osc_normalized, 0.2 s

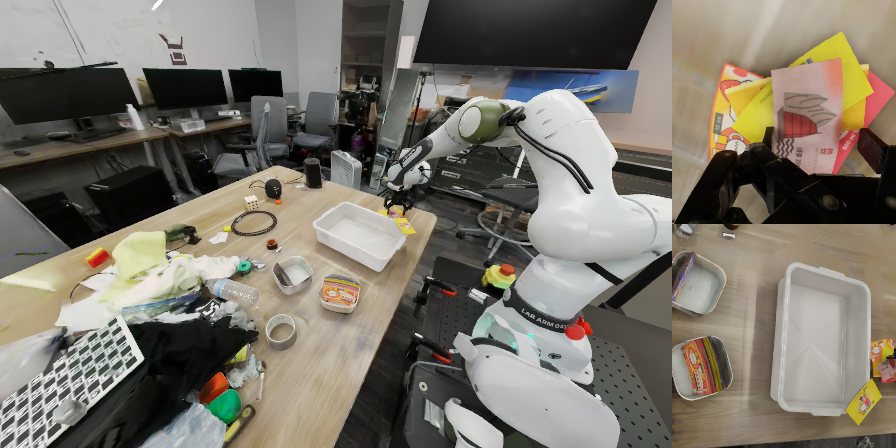R 455 -517 16, -1 2 -100, -92 -39 0, 74. Camera 276 507 657, 37 -72 -59, -87 -48 3

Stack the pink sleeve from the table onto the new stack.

[0.000, 0.002, 0.000, 0.004, 0.006, -0.003, -0.78]
